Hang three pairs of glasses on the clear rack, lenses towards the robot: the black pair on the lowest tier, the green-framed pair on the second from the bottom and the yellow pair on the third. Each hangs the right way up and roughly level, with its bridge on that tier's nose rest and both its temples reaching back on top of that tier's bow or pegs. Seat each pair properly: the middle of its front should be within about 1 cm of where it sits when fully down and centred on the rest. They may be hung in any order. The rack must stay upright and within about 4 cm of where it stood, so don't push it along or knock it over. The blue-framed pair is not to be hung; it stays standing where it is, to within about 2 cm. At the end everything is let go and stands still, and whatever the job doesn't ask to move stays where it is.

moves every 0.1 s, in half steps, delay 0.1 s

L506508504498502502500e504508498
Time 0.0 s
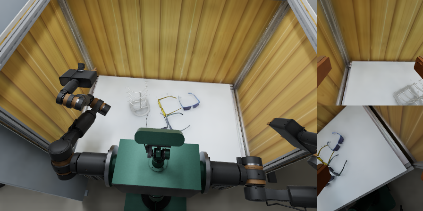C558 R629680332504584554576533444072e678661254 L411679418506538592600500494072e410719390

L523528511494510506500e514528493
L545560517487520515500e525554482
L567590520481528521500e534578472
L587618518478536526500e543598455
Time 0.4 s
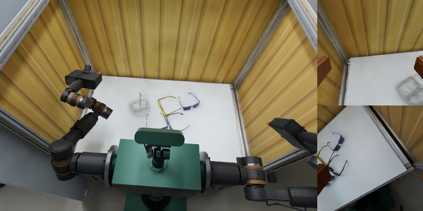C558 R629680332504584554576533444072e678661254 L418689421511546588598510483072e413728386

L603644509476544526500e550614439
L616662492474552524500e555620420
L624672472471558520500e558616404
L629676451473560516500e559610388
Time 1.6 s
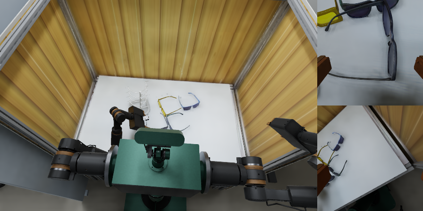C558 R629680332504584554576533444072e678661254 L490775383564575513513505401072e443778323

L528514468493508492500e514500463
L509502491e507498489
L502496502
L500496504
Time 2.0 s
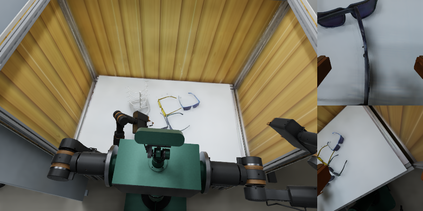C558 R629680332504584554576533444072e678661254 L496779376568573505506502400072e446778316

L500496504
L500496504
L500494506
L500496504
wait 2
L496510504502498500460
L492522507502496498460
L490526507500496498469
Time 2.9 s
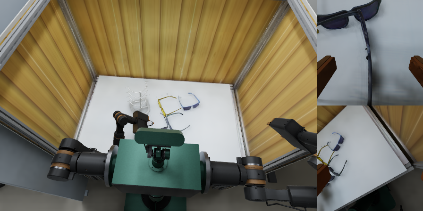C558 R629680332504584554576533444072e678661254 L496779378569572507508503400057e446778315

L492520505500498500480
L496522502500500500485
L498526500500500500489
L498528500500500500495
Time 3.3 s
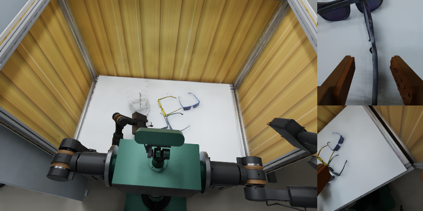C558 R629680332504584554576533444072e678661254 L495784379570571509509503400028e443780312

L498528500500500500491
L500528498498500502492
L500520498498500500494
L500510500
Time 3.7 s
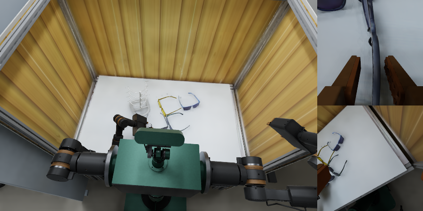C558 R629680332504584554576533444072e678661254 L495790379570571508509503400019e441781309

L498504500500500500488
L500502500500500502488
hold
hold
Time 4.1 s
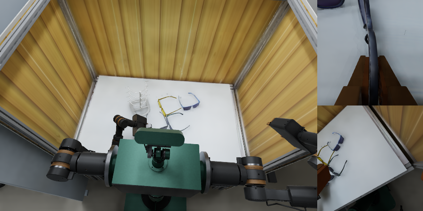C558 R629680332504584554576533444072e678661254 L495791379570571508509503400005e440782309

hold
hold
L501472490502498500507
L503446482504496500500
L508446469504494500500
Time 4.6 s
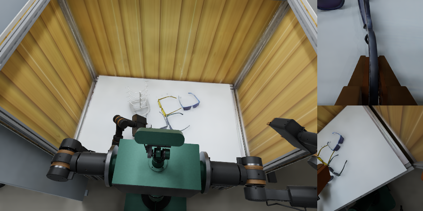C558 R629680332504584554576533444072e678661254 L494787377569572510510504401005e441781308

L509454457506490500500
L508470465504492500500
L506482474502498500500
L503490488
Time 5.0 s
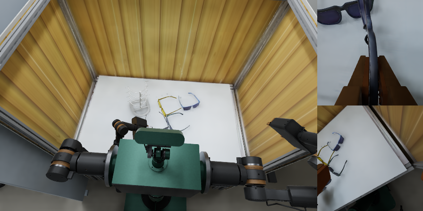C558 R629680332504584554576533444072e678661254 L496779370568572516515507401005e444780304

L502498496
hold
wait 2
L493502511500498500500e500500504
L472504538502492502500e499500518
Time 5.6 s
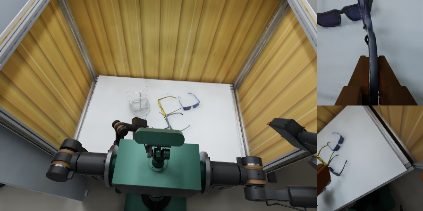C558 R629680332504584554576533444072e678661254 L496778369568572516515507401005e444780304

L448504568504488502500e498498532
L433502583506486500500e499496542
L431498581506484500500e501494540
L440496566506486500500e502492534
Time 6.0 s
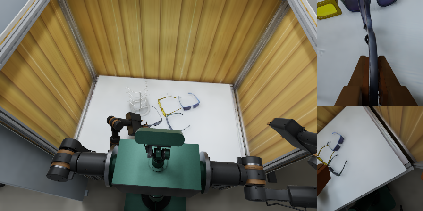C558 R629680332504584554576533444072e678661254 L484779383565572524525510404005e444780309

L463496541504492500500e501494522
L485498517e501498510
L496498504
hold
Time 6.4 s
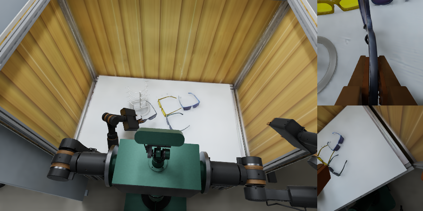C558 R629680332504584554576533444072e678661254 L478779391564571529530512405005e444779314

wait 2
L497500510
L491500523
L488500527
L488498527
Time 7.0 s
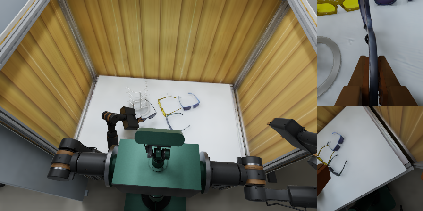C558 R629680332504584554576533444072e678661254 L477778394565571529530512405005e444778317

L491498521
L491500521502500502500
L489500523
L488498525
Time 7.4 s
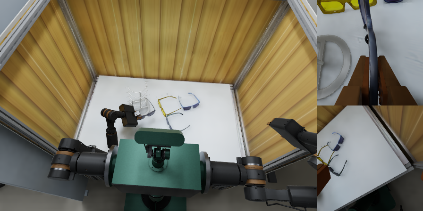C558 R629680332504584554576533444072e678661254 L475778399564571529529513405005e442778321

L488498527
L489500521
L491500521500502502500
L490500525
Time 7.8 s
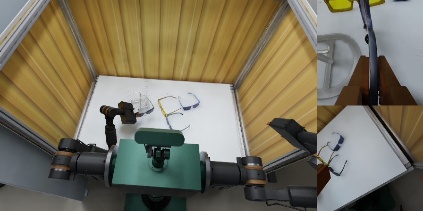C558 R629680332504584554576533444072e678661254 L473778403564571529529513405005e441777326

L488498527
L488498527
L491498521
L491500521502500502500
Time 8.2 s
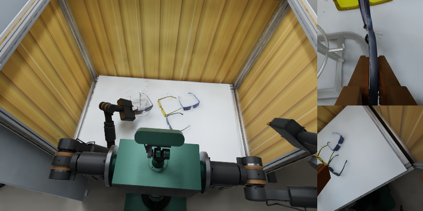C558 R629680332504584554576533444072e678661254 L470778409564571529528513405005e438777331

L490500525
L488500525
L489500523502502500500
L489504523
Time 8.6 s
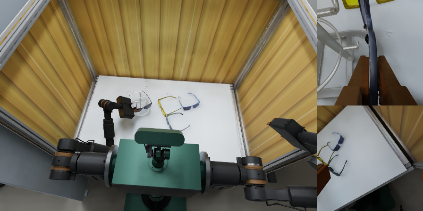C558 R629680332504584554576533444072e678661254 L468778414564571529528514405005e436776335

L488506525504500502500
L489504521
L493510514506500504500
L495518512510500505500
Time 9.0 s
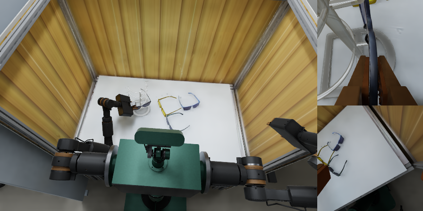C558 R629680332504584554576533444072e678661254 L466779418563571531527518405005e433776336

L496522506508500503500
L498524502508500503500
L498522500506500504500
L500520496
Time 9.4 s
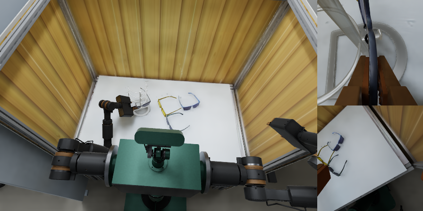C558 R629680332504584554576533444072e678661254 L466784420561570536527525407005e432778333

L500512498
L500508500502500502500
L500504500502500502514
L500502498500500500514
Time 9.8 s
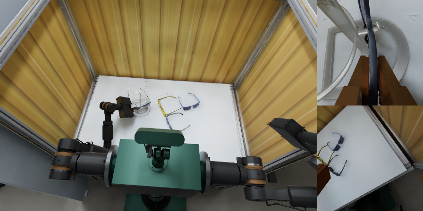C558 R629680332504584554576533444072e678661254 L466786420560571537526526407008e431779331

L500500500500500500507
hold
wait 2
L486484493
L471468488
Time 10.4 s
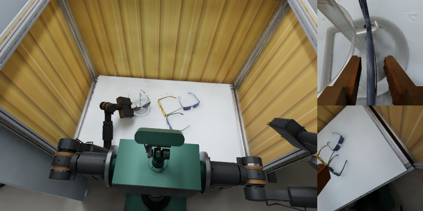C558 R629680332504584554576533444072e678661254 L465786419560571537526526407019e431779331

L475462486500500500505
L481462481500500500505
L504458472500500498505
L524454464
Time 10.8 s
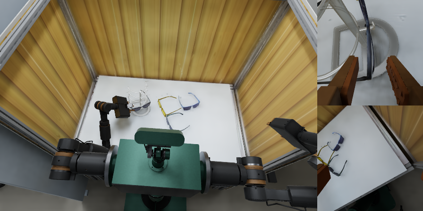C558 R629680332504584554576533444072e678661254 L460778415560571537526526407024e431778333

L541454457502500500505
L551454453
L551454453500500500505
L549456455
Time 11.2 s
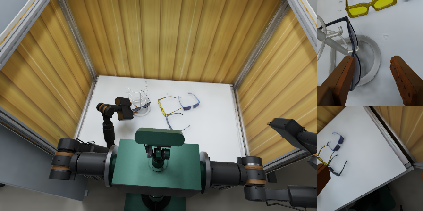C558 R629680332504584554576533444072e678661254 L469768406559571538526527407031e439776332

L536468468
L523480478
L511490489
L504496498
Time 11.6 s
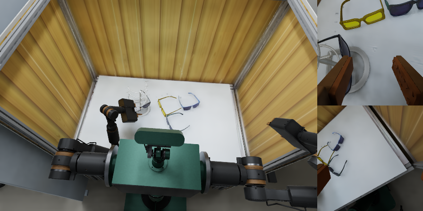C558 R629680332504584554576533444072e678661254 L475762400560571538526527407033e444774331

hold
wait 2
R496500502500502500500e496492500
R485502509496508500500e486470505
R471506518494514500500e471442510
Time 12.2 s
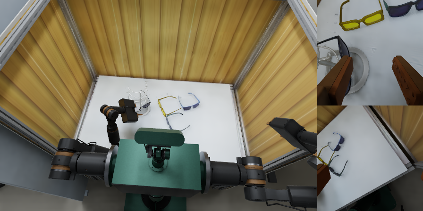C558 R628680333505584554575533443072e677658254 L476762400560571537526527407033e445774331

R458512525492520499500e455418515
R450520529490526499500e437400524
R444532534488530499500e422392533
R440544534488534497500e405386544
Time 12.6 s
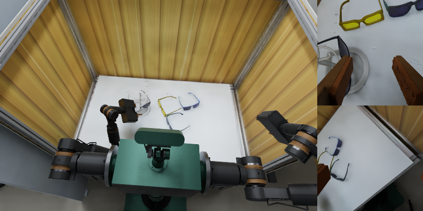C558 R618683339512587547563530428072e666641259 L476762400560571537526527407033e445774331

R444554532490536495500e391392553
R448564530489536493500e382402560
R453570523491536493500e374416564
R461572519495536492500e374432562
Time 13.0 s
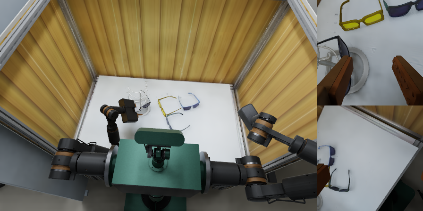C558 R605696346526590535541523412072e643619270 L476762400560571537526527407033e445774331

R471570514497532492500e380450560
R480564507497528492500e391466553
R488554503499524492500e411478546
R492540501500516494500e432488535
